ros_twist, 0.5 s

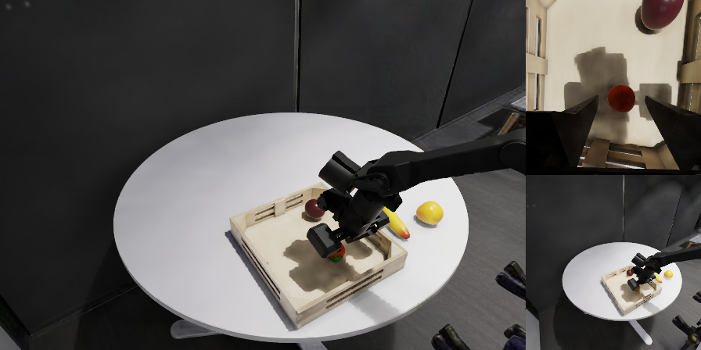R 553 130 44, 32 7 -94, -4 -100 -9, 69. Camera 215 545 600, 68 -46 -57, -58 -81 -4

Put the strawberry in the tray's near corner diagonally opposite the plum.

twist: {linear: {x: 0.001, y: 0.004, z: -0.032}, angular: {x: 0.01, y: -0.01, z: -0.02}}
gripper: {position: 0.028}
